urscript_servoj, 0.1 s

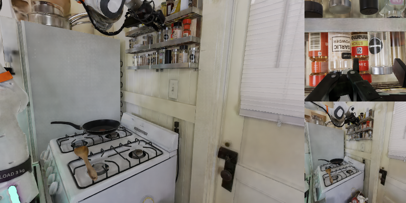R joints -16 -19 12 -113 28 158 -26, 646 -15 712, 92 9 -39, -8 100 2, 50. Camera 76 -645 464, 63 75 -17, 77 -64 3
servoj([-0.2709, -0.3310, 0.2086, -1.9644, 0.4887, 2.7642, -0.4572])
rq_move(108)

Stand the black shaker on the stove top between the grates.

servoj([-0.3220, -0.3781, 0.2803, -2.1439, 0.4230, 2.8662, -0.3755])
rq_move(109)
